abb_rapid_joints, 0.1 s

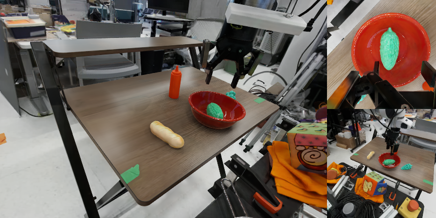R joints 18 16 -16 -137 10 152 34, 505 22 117, 1 2 -100, 64 77 2, 66. Camera 260 426 291, 63 -57 -53, -60 -79 13
MoveAbsJ [18.4,15.5,-15.5,-136.8,10.1,152.3,34.1], vmax, fine, tool0;
g_MoveTo 66.0;

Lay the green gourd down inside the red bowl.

MoveAbsJ [19.1,14.9,-16.4,-137.4,8.2,151.4,35.9], vmax, fine, tool0;
g_MoveTo 66.4;
